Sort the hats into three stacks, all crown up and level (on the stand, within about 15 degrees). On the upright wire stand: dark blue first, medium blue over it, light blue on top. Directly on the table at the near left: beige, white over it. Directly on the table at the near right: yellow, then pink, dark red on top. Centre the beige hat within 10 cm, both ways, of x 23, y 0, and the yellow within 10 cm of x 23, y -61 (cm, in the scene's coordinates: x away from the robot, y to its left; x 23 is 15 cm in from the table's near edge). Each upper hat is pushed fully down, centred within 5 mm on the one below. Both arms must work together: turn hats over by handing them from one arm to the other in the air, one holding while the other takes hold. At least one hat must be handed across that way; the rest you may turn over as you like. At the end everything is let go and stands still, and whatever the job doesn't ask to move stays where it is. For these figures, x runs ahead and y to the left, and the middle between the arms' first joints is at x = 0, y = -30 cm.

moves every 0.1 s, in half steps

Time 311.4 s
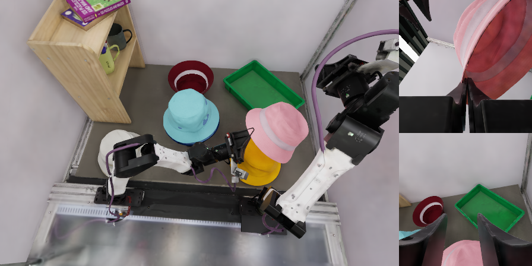C563 R585607356499504600596529499040 L547667339592461506539592504000

L540600497504500524500
L532600496504500526500
L528596494504502524500
L522594494502502524500
L518576493503502520500
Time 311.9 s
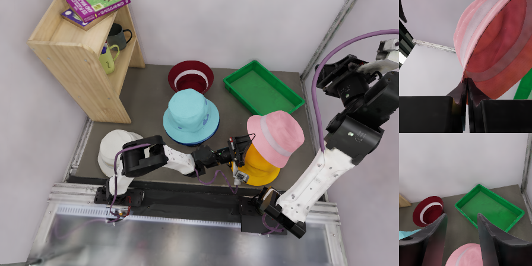C563 R585607356499504600596529499040 L550679340595468507531595503000

L513560491503502518500
L511550491505502516500
L509546491505502514500
L509546491505502514500
L509546491505502514500
L509544491505502514500
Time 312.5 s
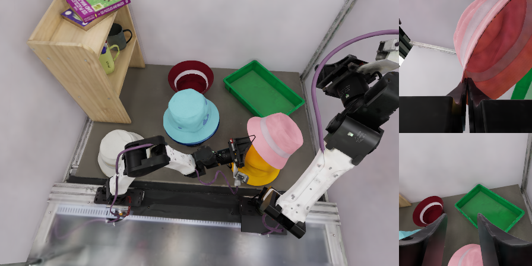C563 R585607356499504600596529499040 L551682340595471506529596504000

L507536491503500512500
L504524494501500508500
L502516496500500506500
L502512498
L500510502
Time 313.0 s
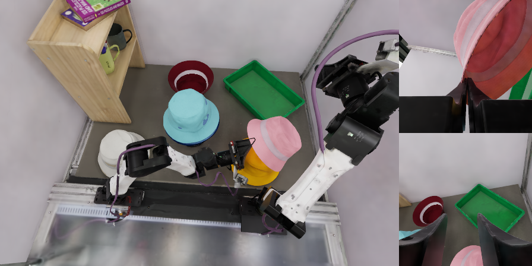C563 R585607356499504600596529499040 L552685339596474506526596505000

L500506502
L500504502
hold
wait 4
L496506498498502498500
L494516496498502496500
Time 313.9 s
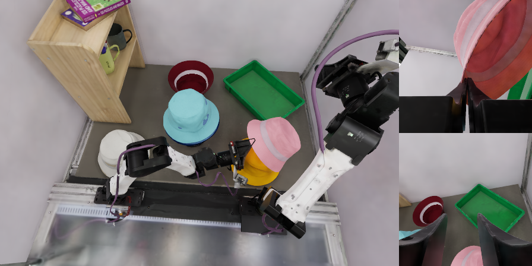C563 R585607356499504600596529499040 L552686339597475506524597505000

L491524493498504494500
L487524491497504490500
L485516489497506488500
L485508489497506486500
L485514489497506490514
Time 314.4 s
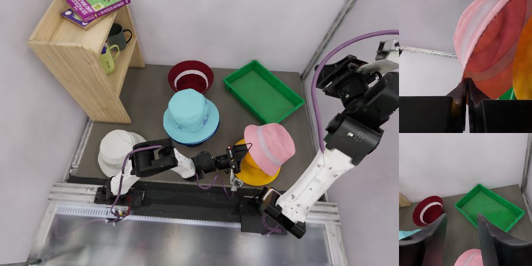C563 R585607356499504600596529499040 L550695338597477505523597504000

L485526489496506496505
L475538490494506504505
L469542490493504509500
L463542491493504511505
L463544493493502515500
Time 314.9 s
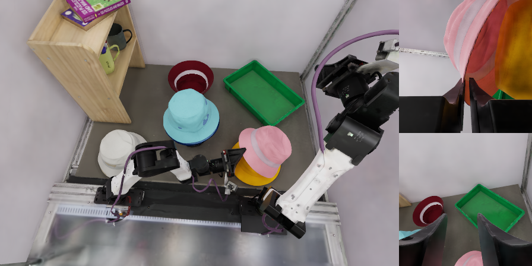C563 R585607356499504600596529499040 L545704336598483504517599502006

L466544494493502515500
L468538496493502513500
L474544498493502515500
L478556500493502519500
L482574499492502525500
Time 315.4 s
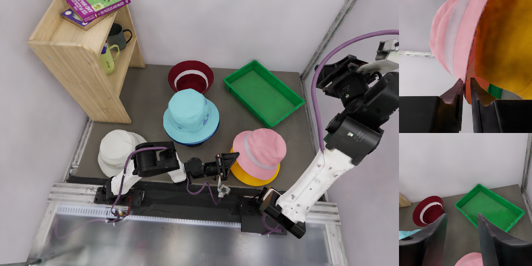C563 R585607356499504600596529499040 L540711334599491504509600500008

L486594501490500533500
L490600501489500537506
L492604501489500541506
L492604503489500543507
L494576504490500535500
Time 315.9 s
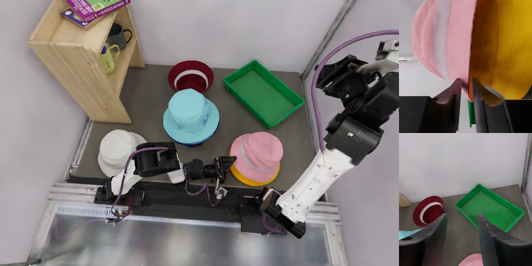C563 R585607356499504600596529499040 L538723334600507504493600496015

L496554506492500529505
L498542506494500527500
L498532504494500525505
L500522504496500522500
L500508506495500518505
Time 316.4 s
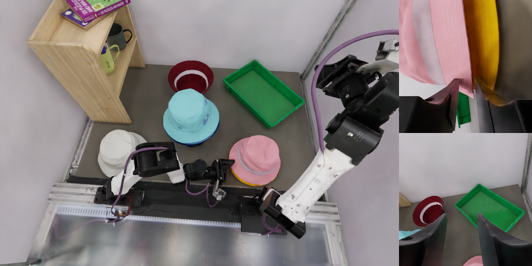C563 R585607356499504600596529499040 L537732333597522503478597493022

L503498508497500516500
L509480509499500508505
L515462509
L519450509502500494500
L519442509503500488500
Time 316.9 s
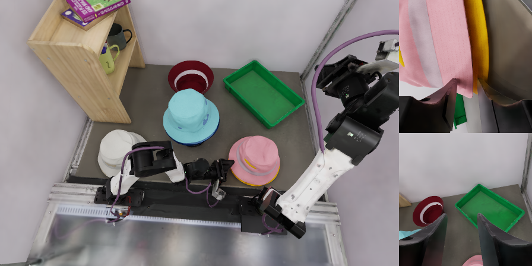C563 R585607356499504600596529499040 L536734333596529503471595491027

L507448508503500488500
L492456507503500490500
L482458503503500490500
L478460502503500490500
L482460501503500490500
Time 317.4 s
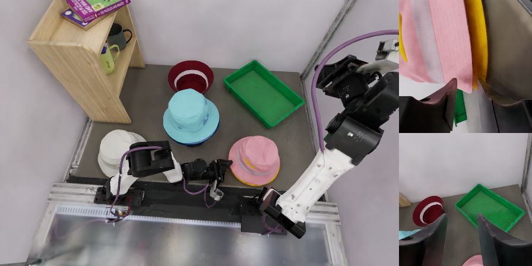C563 R585607356499504600596529499040 L534734333595530502471595491027

L488462503503500490500
L488466503501500490500
L488468505501500492500
L488470505501500492500
L490468505501500492500
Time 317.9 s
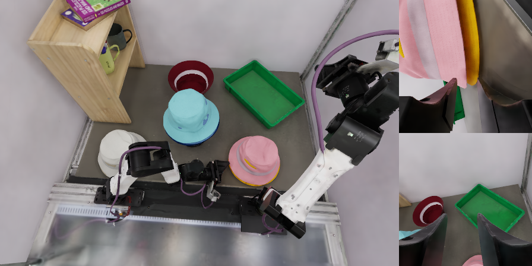C563 R585607356499504600596529499040 L530735332595531502470595491027

L496464506501500492500
L501462508501500490500
L503460508501500490500
L503464508501500490500
L503466508501500492500
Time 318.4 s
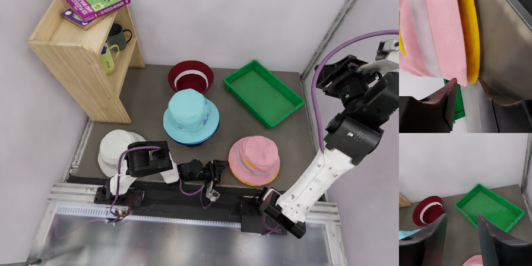C563 R585607356499504600596529499040 L530734332595530503470595491027

L502468506501500492500
L502478504502500494500
L502492498
L500504498
L498508498
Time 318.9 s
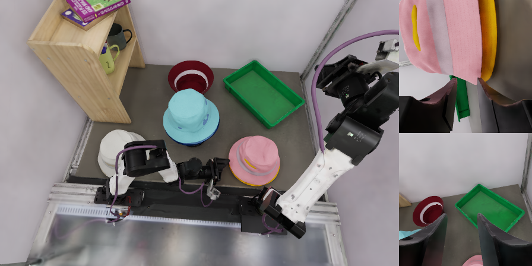C563 R585607356499504600596529499040 L531729333597526503474596492027

L498506498
L500506500
L500506500
L500506500
L500504500
L500504500
L500504500
L500504500
L504480502488494503500
L508456503476488504500
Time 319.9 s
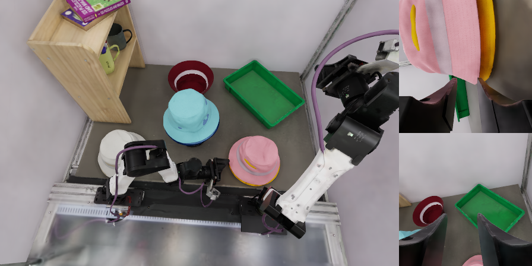C563 R585607356499504600596529499040 L530730333596527503473596491027

L514406505452474507488
L523358510436462507488
L529338508420456510484
L521356509411452518492
L527430514418458530493
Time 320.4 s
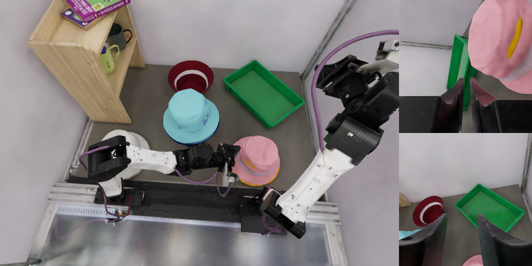C563 R585607356499504600596529499040 L539694334597521511486589456007

L537490515428466537500
L555542516449476538500
L574570519464484535500
L582572520478490530496
L584552524485492521500
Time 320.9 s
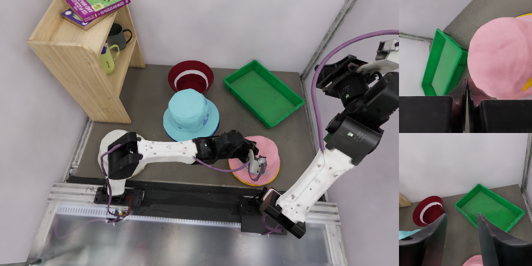C563 R585607356499504600596529499040 L555694338592536514481574435000

L562532520491492513500
L539522517494494506500
L507530510494494506500
L494534506496494504500
L488536505496494504500
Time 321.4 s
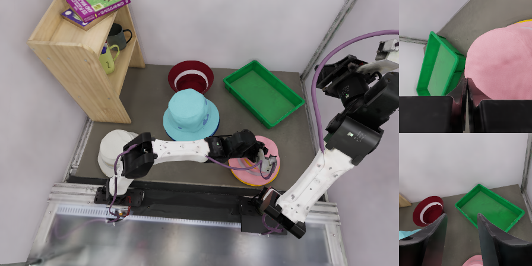C563 R585607356499504600596529499040 L561699339591539514479572434000

L484544503496494502500
L482544505496494502500
L482536505496494498500
L484526507498494496500
L484522507498494496500
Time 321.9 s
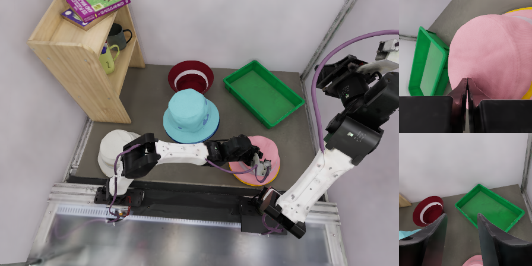C563 R585607356499504600596529499040 L559707338590541513478572434000

L486512507498496496500
L486512507
L486512507496496504500
L484512505496496504500
L484512505496496506500
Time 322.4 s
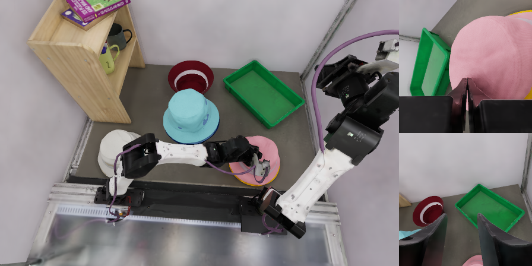C563 R585607356499504600596529499040 L559707338592538514480573434000

L484512505496496506500
L486512505494496506500
L486512505494496506500
L486512505496496506500
L488512505496496506500
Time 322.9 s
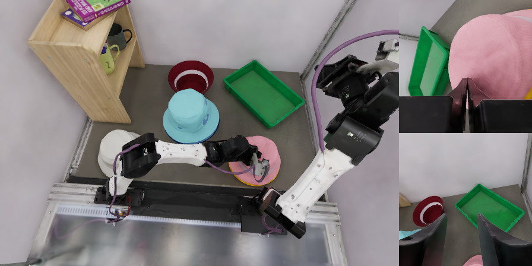C563 R585607356499504600596529499040 L558707339591538514480572433000

L490510503498498506500
L494508500
L496506500
L498506500
L498506498
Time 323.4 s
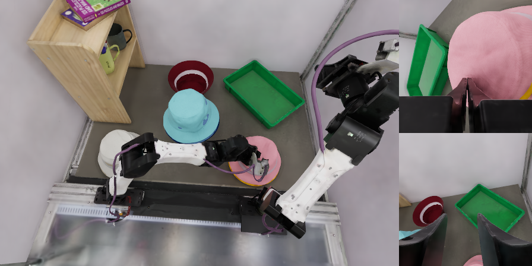C563 R585607356499504600596529499040 L557708339591540514480571432000

L500506498
L500504498
L500504498
L500504498
L500504498
L500504498
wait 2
L500480498
L500458498
L471438492510504497514
L445420488520508493508
L402414479535516485517
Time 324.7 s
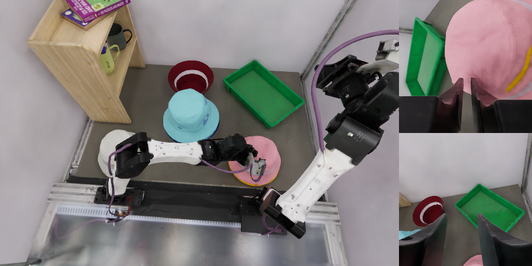C563 R585607356499504600596529499040 L549706338587546515474570433009

L380414474549522481509
L374408473560528472520
L384392474567532461513
L398382477569534457519
L408382478567534455511
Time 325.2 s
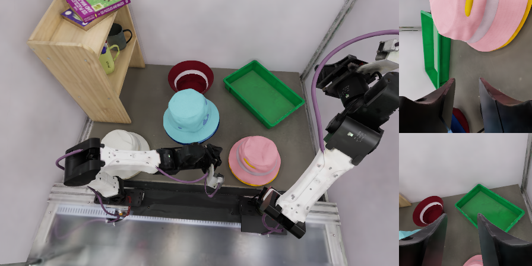C563 R585607356499504600596529499040 L516704333588545514464583457035

L441388482557530458511
L465400484547526461505
L499414488536522467500
L515430491526516472500
L524436492518514473500
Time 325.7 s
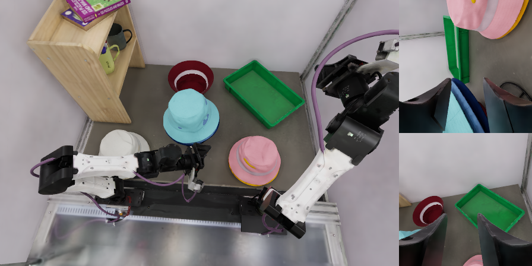C563 R585607356499504600596529499040 L507698333592537512467591475043

L526438492516512473500
L524438494514510473500
L524438494514510473500
L522442496512508475500
L518448497508506477500
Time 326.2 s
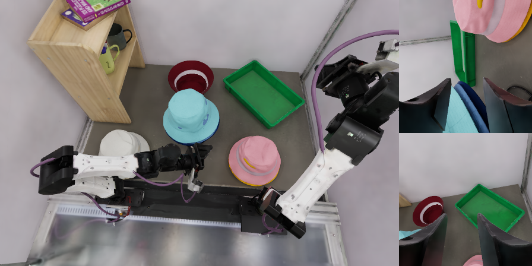C563 R585607356499504600596529499040 L508695332594533510469593480043

L514456501507502481500
L510464501505500484500
L508472503503500488500
L504480502501498492500
L502490502
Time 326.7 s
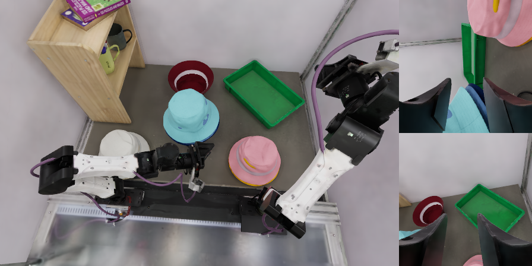C563 R585607356499504600596529499040 L510690332596526509476595482043

hold
hold
hold
hold
R487518513492500507500 L490478507492494495500
R472536524485498513500 L481456511483488491500
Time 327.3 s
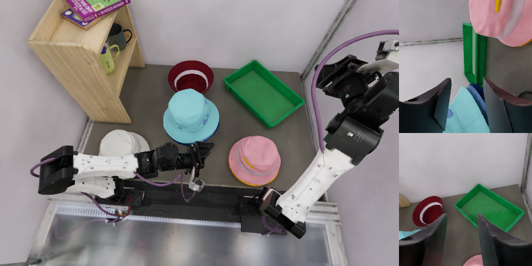C563 R584607356499505600596529500040 L510689332596525510477596482043

R445574548470498526500 L465412519469478480500
R430610565455500539500 L452376527454470473500
R425640579441504548500 L442348534442462468500
R430654583435510551500 L434348537433460467500
R430656585433514551500 L431366539428460469505
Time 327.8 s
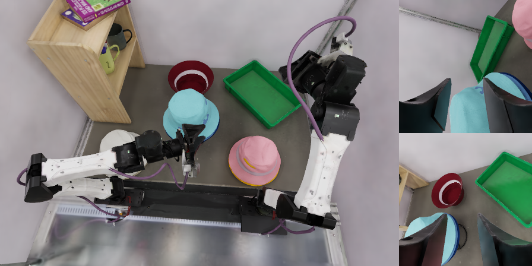C563 R566626370485529595587548499040 L502661336597505523505591459044

R426652581433512549500 L427386543422460471505
R417640578437510549500 L422404558420458470505
R413636576437508549500 L417412568419458466500
R405636575439508546500 L410426585421458459500
R399634575441506544500 L410438595423462455500
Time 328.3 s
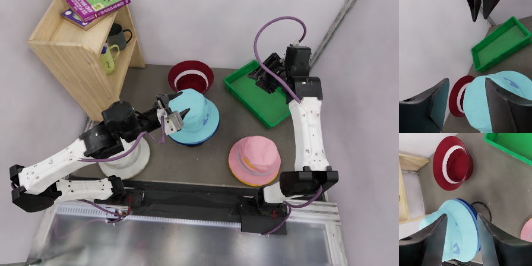C563 R548653387474558577572565475040 L486635348587492549543562435049

R395626574449508540500 L413456606424464449500
R393616576454508535500 L421470608428470447500
R389602580462510529500 L433478601432476445500
R388592586468510524500 L441476594438482442500
R390582590473512520500 L463478567450490451500
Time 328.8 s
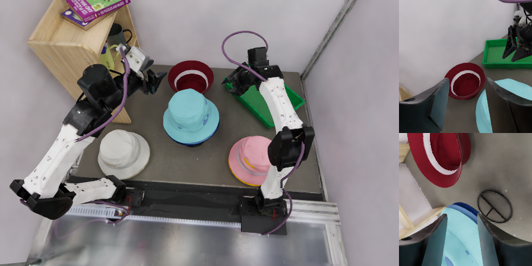C563 R527682402465575556560564452040 L468626371564488575576519438049

R396578588477512516500 L477484546459496461500
R417570572481510511500 L499494516472504474500
R436564559484508507500 L508500499481506485500
R455562545486506503500 L510504493487506493500
R465562541488504501500 L508504495490506497500
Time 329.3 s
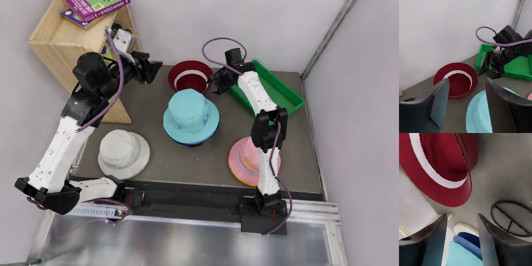C563 R512699416462579548555561442040 L466624375561489578579501438049

R472554532490500499500 L506502496492504497500
R476550524492500497500 L506502496494504498500
R479540516492498497500 L504504500
R481532509494498498500 L504506500
R486518505 L502504502
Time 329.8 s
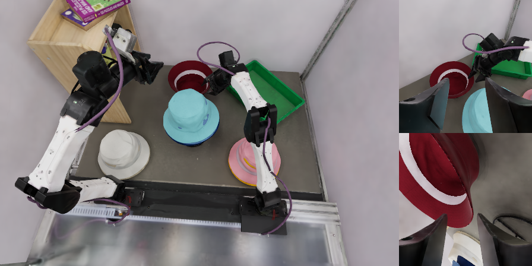C563 R508710421462581544555558440040 L467624375563490577578498437049

R492510497
R494498496
R494492496
R494492496
R494492496
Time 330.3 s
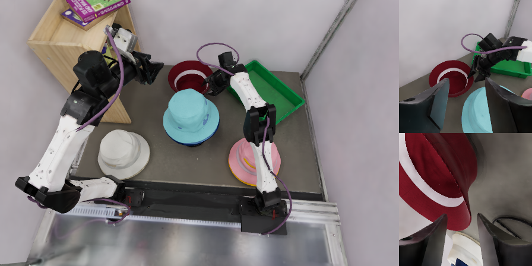C563 R508710421462581544555558440040 L467625375563491577577498437049

R496494496
R498502494
R500508494
R502508494
R502506498
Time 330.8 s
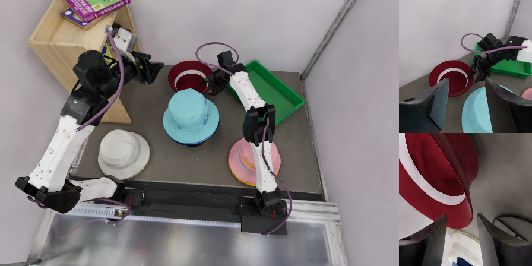C563 R508710421462582543556557440040 L467625375563491577578498437049

hold
hold
hold
R498506502500500500491
R496512504500500498491
R496518506500500498493
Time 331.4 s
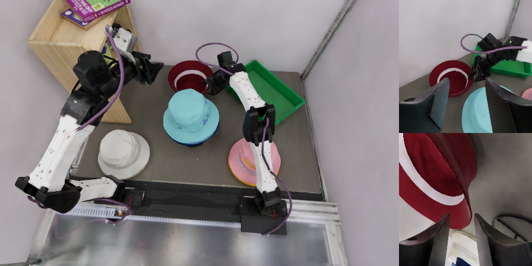C563 R507711421463582542556557439033 L467625375563491577578498437049

R495520508
R495514508
R495508510504502500488
R495506512504502502488
R495502512506502502487
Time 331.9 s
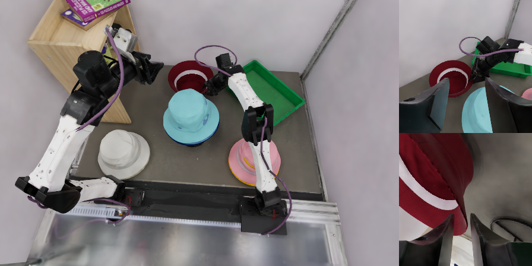C563 R507714421463583541556555438021 L467625375563491577578498437049

R497504510504500502495
R499504508
R498506506
R498506506
R498504506
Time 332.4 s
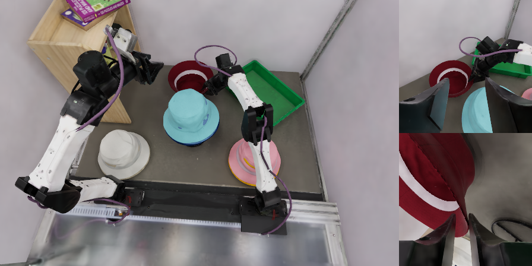C563 R507714421463583542556556439017 L467625375563491577578498437049

R498502506504500500483
R500502504502500500483
R500502502502500500491
hold
hold
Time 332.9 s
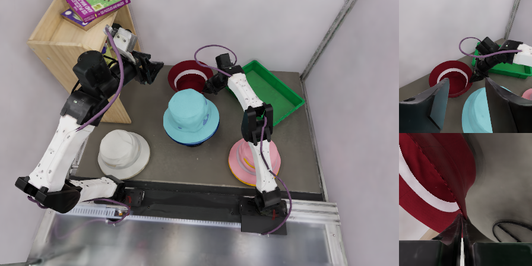C563 R506714422463582543556557439000 L467624375563491577578498437049

hold
hold
hold
hold
hold
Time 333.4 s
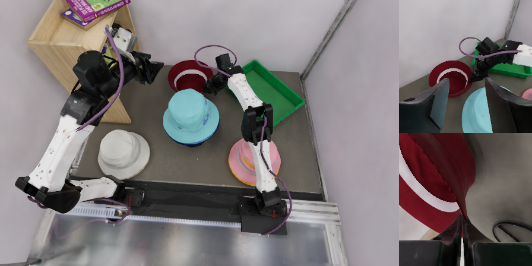C563 R506715422463582543555557440000 L467624375563491577578498437049

hold
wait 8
R502478494502500500500
R503456492506500502500
R503424488512500503500
R505390486516500505500
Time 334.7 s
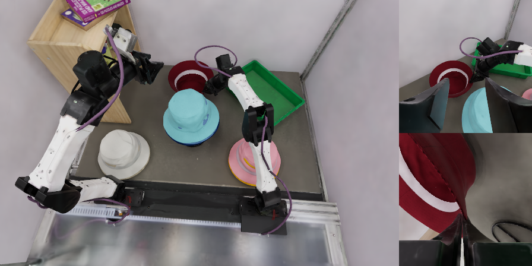C563 R507714421463582543556557439000 L467624375563491577578498437049

R505354486525500508500
R501324490533500512500
R515306483539498511500
R529302478541496511500
R554302468543492509500
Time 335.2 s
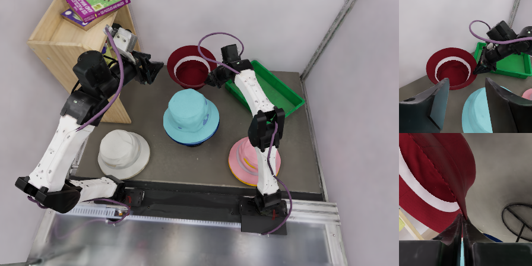C563 R509690417461574555553567448000 L467624375563491577578498437049

R576302465545490507500
R591304457548486503500
R597302453552484498500
R584308440563476485500
R569312429572470473500
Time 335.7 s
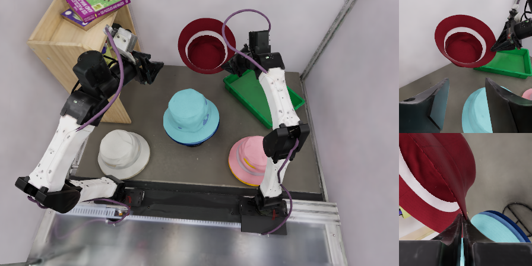C563 R526659410461559571557576468000 L467624375563491577578498437049

R549332424581468458500
R537348429589468448500
R526370440592470439500
R523378454596474435500
R522382464599478433500
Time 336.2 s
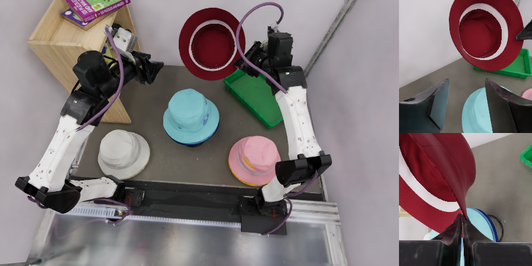C563 R533641395461539583579560509000 L467624375563491577578498437049

R516380465601478431500
R515374463603478431500
R517366461605480432500
R494372468594478443500
R468384476581476454500
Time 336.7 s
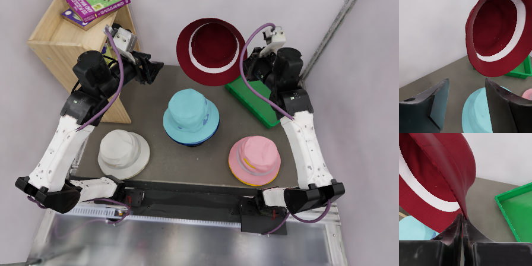C563 R534630386458514590590516540000 L467624375563490577578498437049

R445404492560474472500
R440432502541476483500
R458448505528484492500
R472456508522488496500
R487456509520492499500
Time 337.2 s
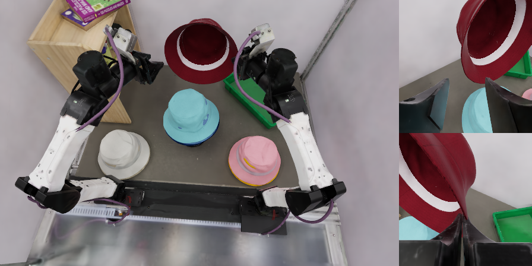C563 R527626384450507587587501550000 L467624375563490577578498437049

R490452507520494501500
R490450505518494503500
R492452505518494503500
R492454505516494503500
R496458500514496503500
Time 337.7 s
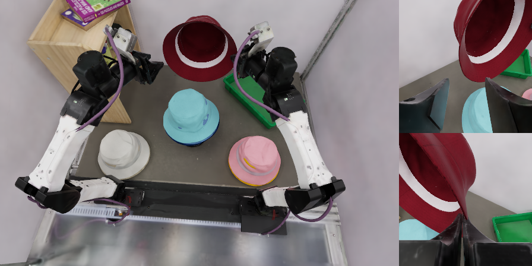C563 R526624386449503586586499552000 L467624375563490577578498437049

R500464498512498501500
R502478496506500502500
R502494498
R502504500
R504506500
